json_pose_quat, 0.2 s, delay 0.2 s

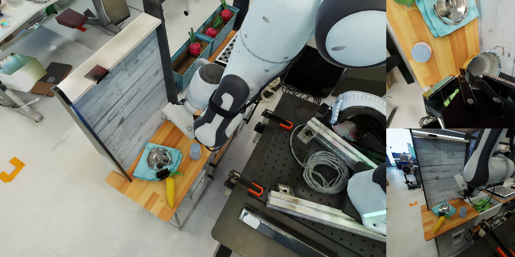R 603 21 97, 28 -4 -96, 95 -15 28, 7. Camera 316 408 848, 29 -43 -86, -83 -55 0
{"arm": {"position": [0.603, 0.021, 0.097], "rotation": [0.106, 0.751, 0.644, 0.096], "gripper": 0.007}}

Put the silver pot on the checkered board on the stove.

{"arm": {"position": [0.603, 0.020, 0.098], "rotation": [0.106, 0.753, 0.644, 0.088], "gripper": 0.000}}
